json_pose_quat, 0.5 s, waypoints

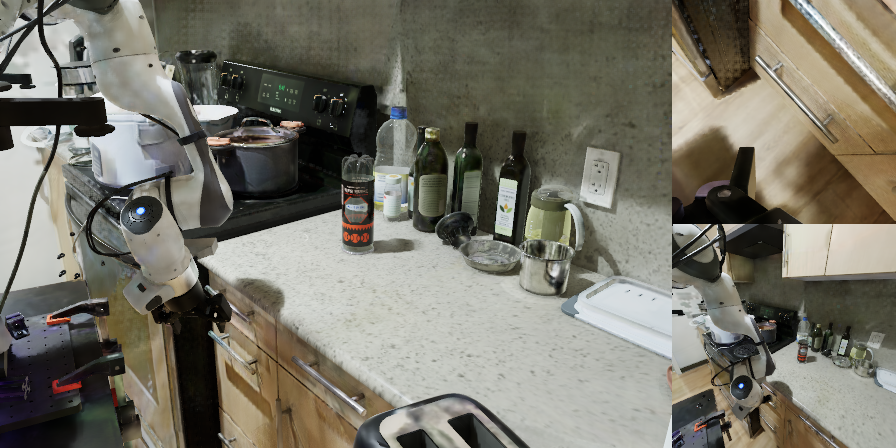R 387 107 361, 30 35 -89, 85 -52 8, 87. Camera 162 -957 996, 42 83 -36, 89 -45 -1
{"arm": {"position": [0.387, 0.107, 0.361], "rotation": [0.081, -0.845, -0.481, -0.221], "gripper": 0.087}}

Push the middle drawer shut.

{"done": true}
